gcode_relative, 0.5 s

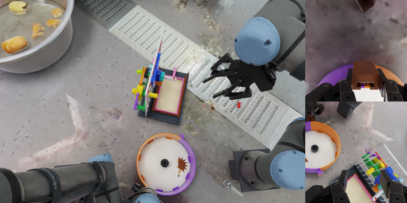R 260 -132 460, -8 65 -75, 77 52 37, 52. L -60 86 104, 1 0 -100, 61 79 0, 37. Camera 43 84 973, 34 -6 -94, -8 -100 3

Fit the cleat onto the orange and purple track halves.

T1 G91 G1 X0.0 Y0.0 Z0.0 A0.0 B0.0 C0.0 S51.7
T2 G91 G1 X0.0 Y-0.1 Z-5.5 A0.0 B0.0 C0.0 S0.3
